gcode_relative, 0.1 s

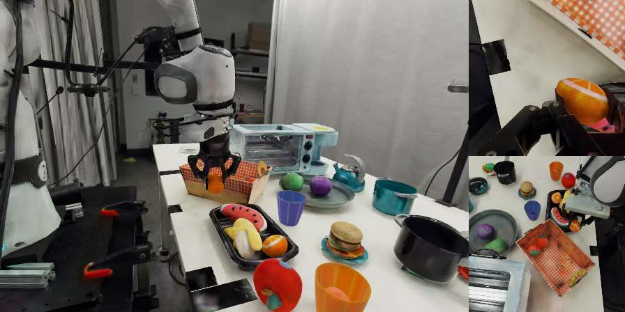R 400 100 95, 10 24 -97, 98 -19 5, 42. Camera 216 -486 349, 36 89 -27, 93 -36 5

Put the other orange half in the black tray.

G91 G1 X0.2 Y0.1 Z0.3 A0.0 B0.0 C0.0 S1.6
